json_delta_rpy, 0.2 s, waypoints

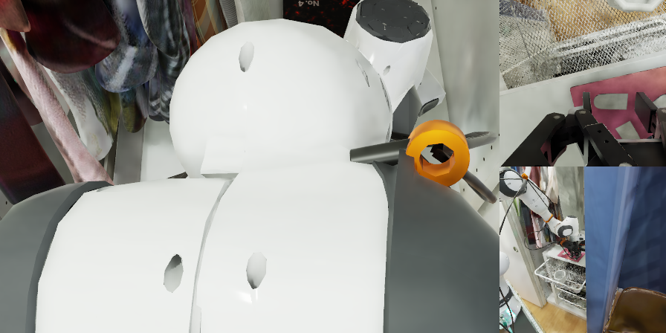R 556 66 31, -1 0 -100, -6 100 0, 48. Camera 149 61 869, 41 15 -90, 31 -95 -2

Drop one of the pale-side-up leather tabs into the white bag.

{"arm": {"position": {"x": 8.2, "y": 0.0, "z": -15.8}, "rotation": {"roll": -0.5, "pitch": -0.8, "yaw": -0.9}}}
